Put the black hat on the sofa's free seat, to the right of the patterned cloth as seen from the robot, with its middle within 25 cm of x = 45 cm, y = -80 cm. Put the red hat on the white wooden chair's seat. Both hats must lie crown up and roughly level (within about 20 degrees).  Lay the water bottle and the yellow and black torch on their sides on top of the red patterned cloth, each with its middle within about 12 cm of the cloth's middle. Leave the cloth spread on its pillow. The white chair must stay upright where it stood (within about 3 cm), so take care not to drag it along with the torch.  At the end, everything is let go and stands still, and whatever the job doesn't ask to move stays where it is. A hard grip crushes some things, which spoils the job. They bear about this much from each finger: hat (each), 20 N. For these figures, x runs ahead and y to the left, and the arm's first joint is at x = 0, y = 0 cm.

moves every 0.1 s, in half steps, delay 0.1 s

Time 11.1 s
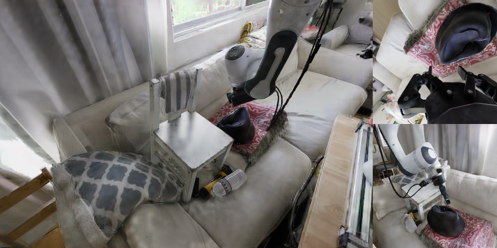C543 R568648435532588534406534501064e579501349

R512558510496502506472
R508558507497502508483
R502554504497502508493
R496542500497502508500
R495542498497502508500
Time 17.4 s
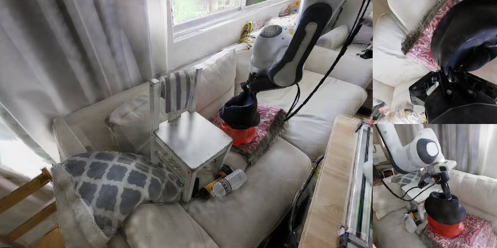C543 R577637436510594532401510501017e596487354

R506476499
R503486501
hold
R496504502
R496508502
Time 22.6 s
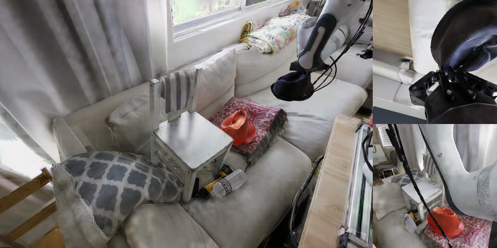C543 R668640484545585527424521561017e619510383

R540590529496508502500
R532592524497506504500
R523600518496504506500
R514604515498504505500
R508600512498504505500
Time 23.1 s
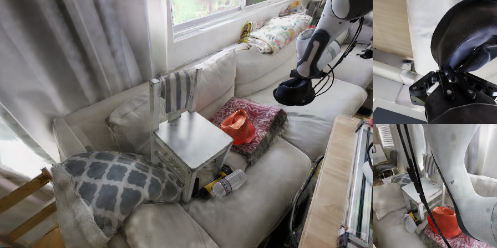C543 R676653488547584525426523563017e623524388

R503604510500504504500
R498608510501502506500
R497604508501502506500
R499602507501502506500
R502594508501504506500
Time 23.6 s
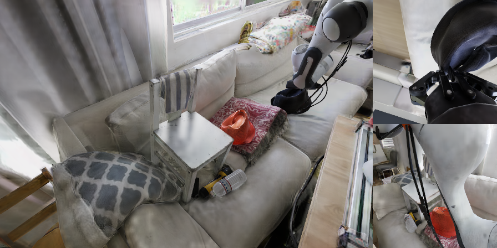C543 R676672488548584524426524562017e625539390

R503584510502504508500
R502572508502504508500
R502558508501504506500
R501548506501504506500
R502542504499504507500
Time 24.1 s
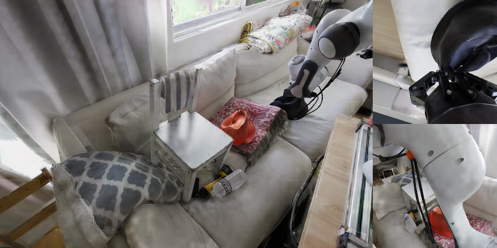C543 R676683489548584526425524562017e627551390

R503536501499506507500
R504534498499506507500
R503534496498506505500
R503534496498506505500
R504534494496506506500
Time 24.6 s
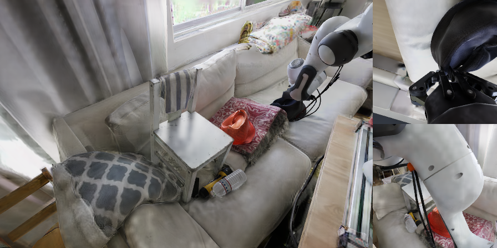C543 R676687490547584526425523562017e628555390

R504528494496506506500
R505522493496506506500
R505516493496508506500
R505514493496508506500
R503512492496508506500
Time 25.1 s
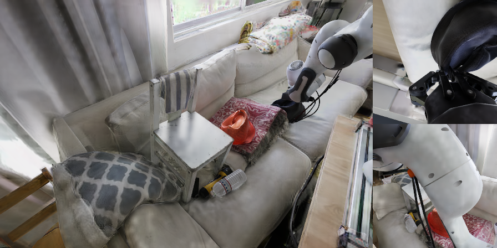C543 R676689490547584527425523562017e629558389

R503514492496506506500
R503512492497504504500
R504508494
R503504496e512498501
Re510498502
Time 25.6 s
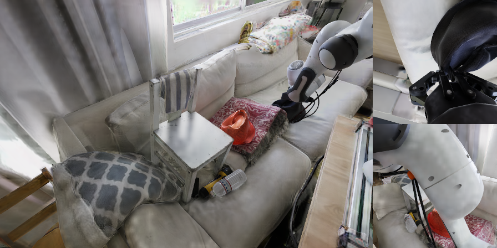C543 R676690489546585524427521565017e630558389

hold
hold
hold
hold
R500500496
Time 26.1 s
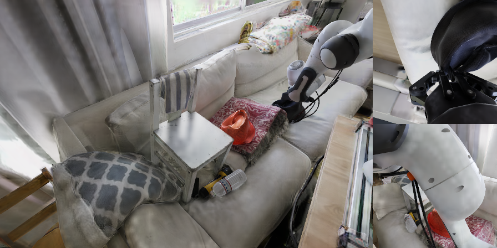C543 R676691489546585525426522563017e631558390

R502500495
R503498496
R503498496
R503498496501502502512
R503496496500502500512
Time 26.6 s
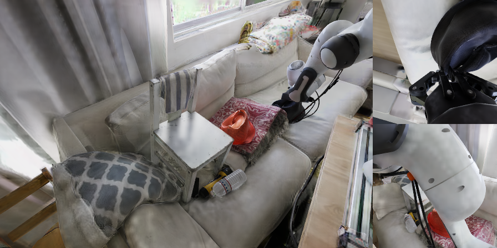C543 R676691489546585525426522563019e631558390

R500496496500502500510
R497494499
R496492502
R495492503
R495492503
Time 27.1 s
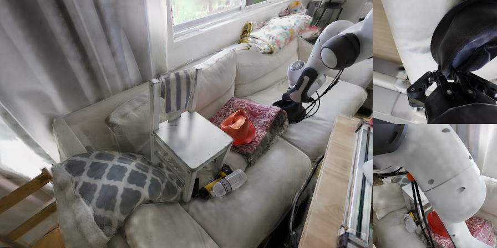C543 R677691489546586524426522564030e632558390

R496494500
R497496499
hold
hold
hold
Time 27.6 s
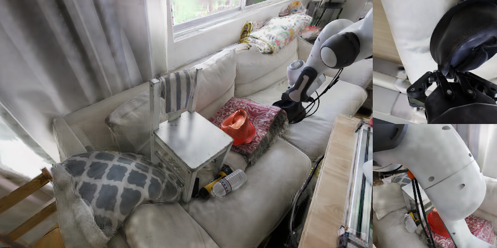C543 R676690489546586524426522564030e631557390

hold
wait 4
R494480505
R486462507
R472438507
R462420504
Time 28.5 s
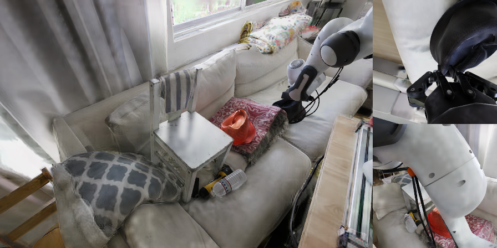C543 R675687490546585525426521564030e630554390

R446418483493488504500
R436424459488478506500
R430434442485470510500
R426442430484466513500
R430448433484466513500
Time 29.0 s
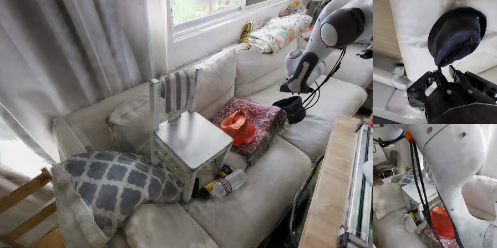C543 R664674487542587526419522555030e624538390

R430448433484466513500
R429446435483466511500
R431448441486468512500
R430448442488468511500
R428448443488468511500
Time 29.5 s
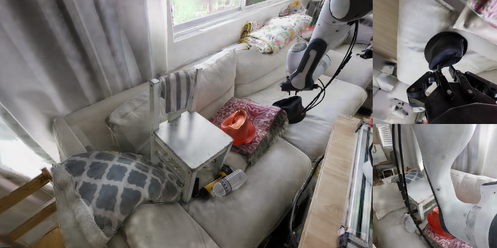C543 R651666476532591525410522538030e622522387

R434452446489468510500
R432456450489470510500
R432458450491470509500
R435462457493472508500
R433466458489466510500
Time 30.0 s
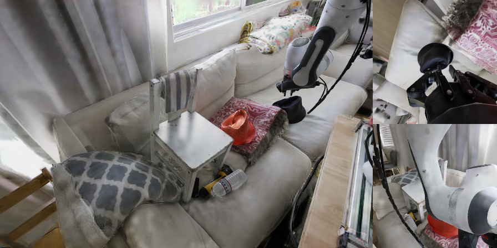C543 R637661466524594523404519521029e623511384

R431468457486458512500
R429472458486456512500
R433472458486456512500
R453476470488464508500
R451480471488466508500
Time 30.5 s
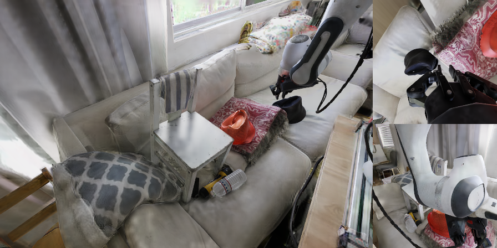C543 R623658456513597519401514497029e626504381

R447482471488466508500
R447486471488468508500
R442486469488468508500
R442486469488466508500
R445486472490468507500
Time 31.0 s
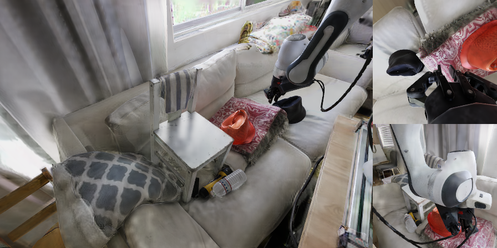C543 R607658446504599511404506474029e630501380

R443486473490468507500
R442486474491468509500
R445486476491468509500
R443486477491468509500
R443488476491468509500
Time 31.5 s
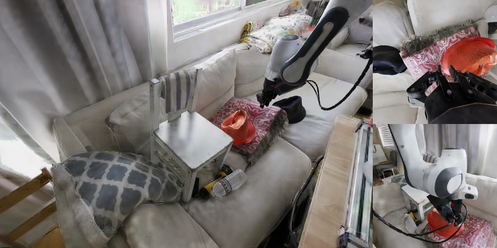C543 R593657436497600504411499455029e632500379

R444490479491470509500
R440492479489470510500
R435494479489470510500
R436496485490472512500
R433500483488472513500
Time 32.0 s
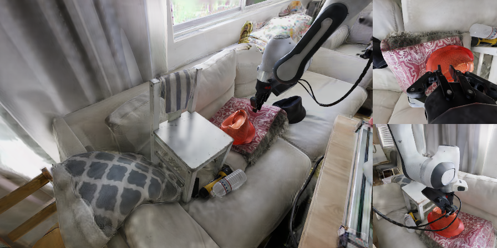C543 R581655427494600496421493439029e633499379

R428504483487470514500
R430506486487474514500
R428506492488476515500
R430506500489478514500
R437506508489482514500
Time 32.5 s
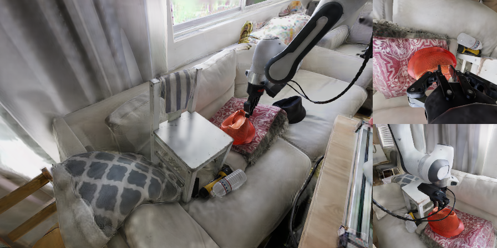C543 R568654416492599487436485425029e633501380

R444506513491486514500
R457506522493490513500
R464506525492494511500
R469504527494496510500
R470504529494496510500
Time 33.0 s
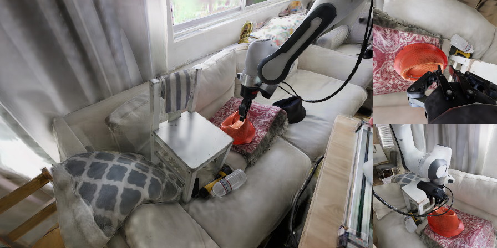C543 R560655411491598481446479418029e632504382

R471502531494498510500
R473502530494498510500
R473502530494498510500
R473504530495500512500
R476504532497502511500
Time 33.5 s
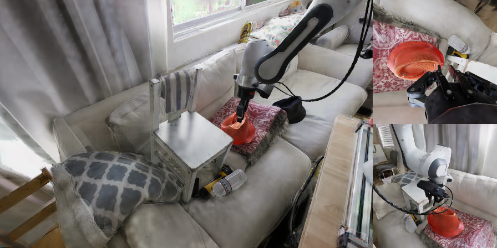C543 R557655409491597479450477416029e632505383

R482504536496504509500e503522510
R486502539497504508500
R487502540497504508500
R487502540499504507500
R489502539499506507500
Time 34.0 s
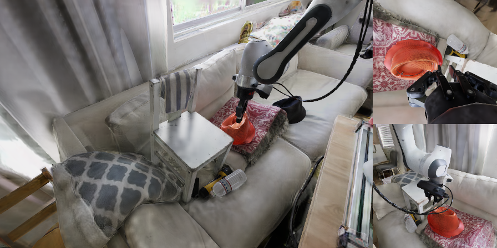C543 R556655409490597477451475416029e632506383

R491504536498504505500
R495506525
R498506514
R501504506
hold
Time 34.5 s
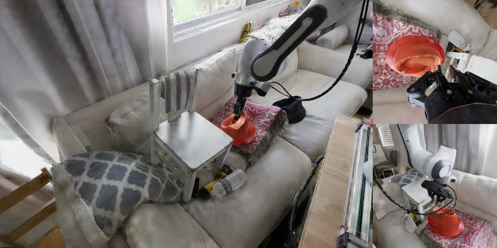C543 R554655414487596477450473417029e632508384

hold
R501496497
R501496497
R501496497
R501496497
R501496497
R501496497
R501496497
R501496497
R498512496
R497528495
R495552494
R492572493502498499500
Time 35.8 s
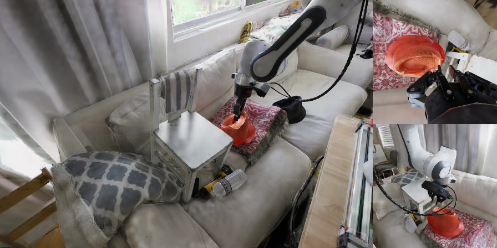C543 R554656413487596476451473417029e632510384

R488566499
R485566506
R484564508
R488552513505498502500
R490552512505498502500
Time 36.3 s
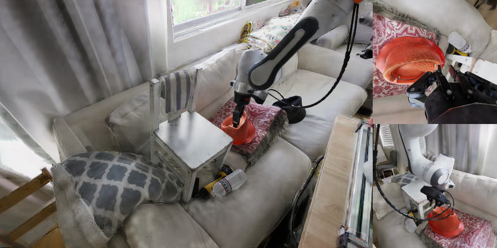C543 R554665410488596474451472418029e629515386

R490550512505500502500
R490550512506500504500
R490546512506500504500
R491544509505500502500
R491542509507498501500
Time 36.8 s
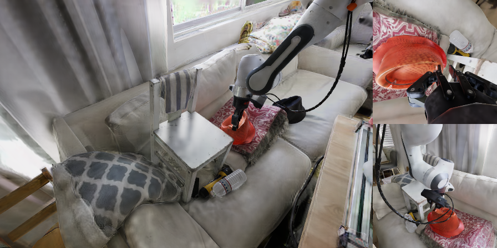C543 R553669410487596474451471418029e627519387

R491542509507498501500
R491542509507498501500
R491538509505500502500
R494532510505500502500
R495528512505500502500
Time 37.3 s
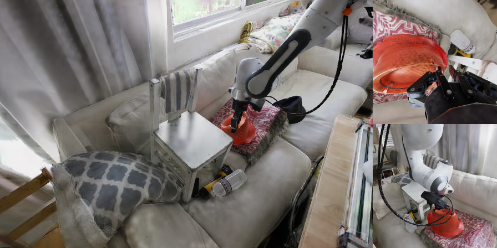C543 R552673409488596474451471417029e626521388

R497524513507500501500
R497524511507500501500
R497522511507500501500
R496520506
R496514505
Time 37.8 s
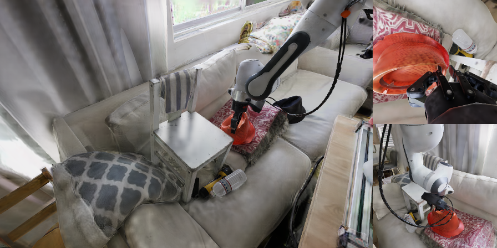C543 R552675410487596476452473416029e626523388

R497508504
R497502504
hold
hold
hold
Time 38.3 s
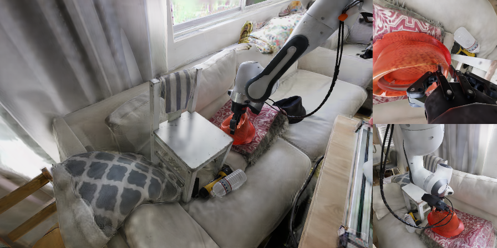C543 R551676411487597477451474417029e625524389

R504498498
R504498498
R504498498
R504498498
R504498498
R504498498
R504498498500500500480
R504498498500500500480
R501496497500500500483
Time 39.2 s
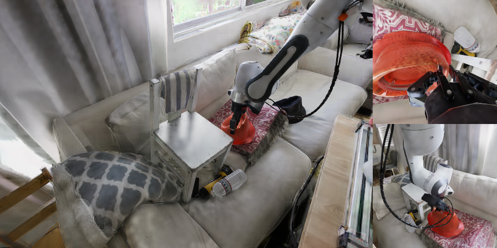C543 R552676411487597477451474417021e625524389

R501496497500500500494
R502496499
R502496499
R502496499
R502496499
R502496499
R502496499
R502496499
R502498499511500495500
R501498497520500487500
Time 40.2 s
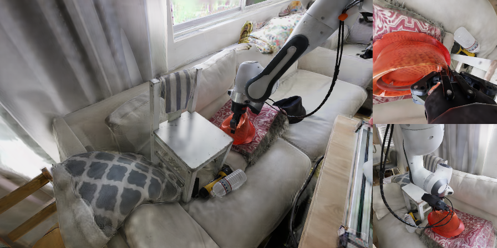C543 R552676411487597478451474417009e624524388

R499500494528498484500
R495498491528498481500
R493494490527498482500
R493490490523498484500
R497470495515500490500
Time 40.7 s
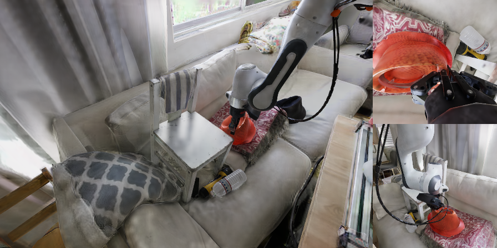C543 R551677410495600493450492414009e612518384

R501450497508500494500
R505414502
R510386502499498498500
R511364495495498498500
R512354487491498500500
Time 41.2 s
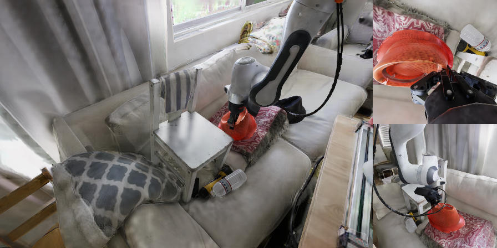C543 R549665411497600499449498414009e609508378

R511350483488496499500
R512352480488496499500
R512374480490494498500
R509394482491494500500
R506434481491492500500
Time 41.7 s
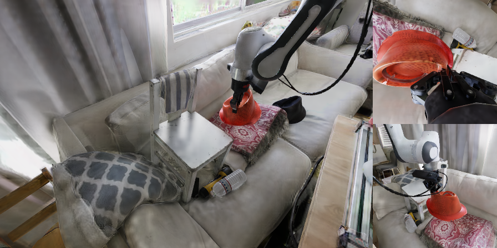C543 R550640411496600497447496415009e620491371

R503464483491494500500
R499486485494494501500
R495494489494494501500
R492494493494494501500
R491492496495494503500
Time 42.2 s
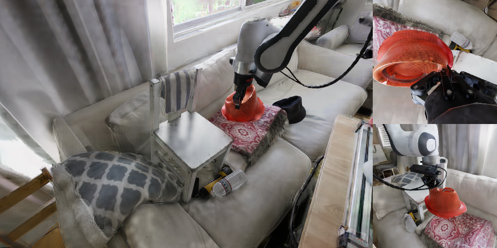C543 R552635410497600496448495415009e622486367

R492492497495494503500
R494494501
R497496504
R496498505
R496500505
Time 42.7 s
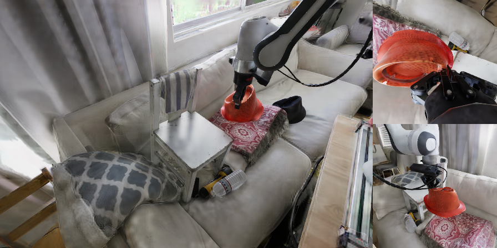C543 R551634409496600493450492414009e623486368

R496500505
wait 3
R499504498
R499504498
R499504498
R499504498
R499504498
R482500487
R465496475499502503500
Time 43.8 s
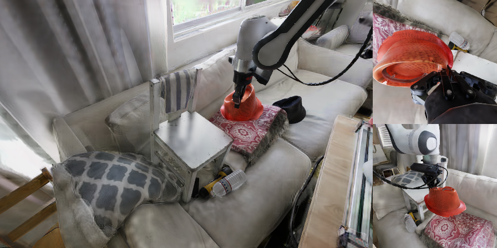C543 R551633409496600493450492414009e623486367

R441490460
R425486451500504504500
R426486452500506504500
R424484453500508504500
R425484455500508504500
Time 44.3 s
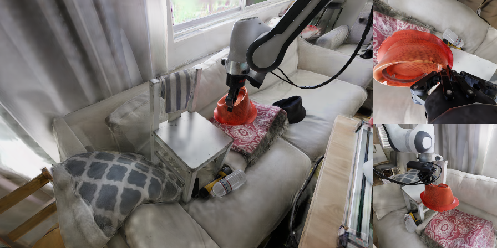C543 R539631400494599492452490413009e619486366

R431486461500508504500
R427486459500508504500
R424486456500508504500
R430488460500508504500
R426488457500508504500
